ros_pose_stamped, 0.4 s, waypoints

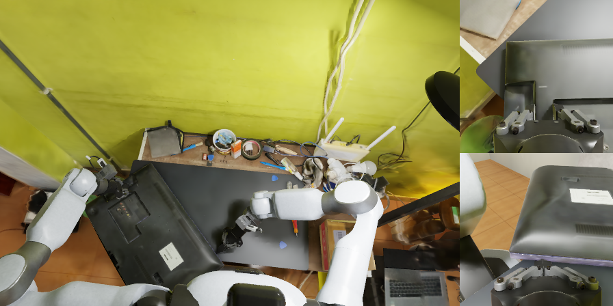R 194 94 12, -57 54 -62, 67 74 4, 0. L 412 492 50, 23 -25 -94, -73 -68 0, 28. Camera 75 47 1252, 42 3 -91, 9 -100 1
right_pose: {position: {x: 0.1942, y: 0.0941, z: 0.0123}, orientation: {x: -0.315, y: -0.842, z: -0.172, w: 0.402}}
right_gripper: {position: 0.0000}
left_pose: {position: {x: 0.4121, y: 0.4917, z: 0.0495}, orientation: {x: 0.903, y: -0.394, z: 0.159, w: 0.071}}
left_gripper: {position: 0.0281}

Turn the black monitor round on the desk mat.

right_pose: {position: {x: 0.1196, y: 0.1108, z: 0.0204}, orientation: {x: -0.319, y: -0.830, z: -0.187, w: 0.417}}
left_pose: {position: {x: 0.4298, y: 0.4302, z: 0.0511}, orientation: {x: 0.845, y: -0.519, z: 0.111, w: 0.068}}
left_gripper: {position: 0.0225}
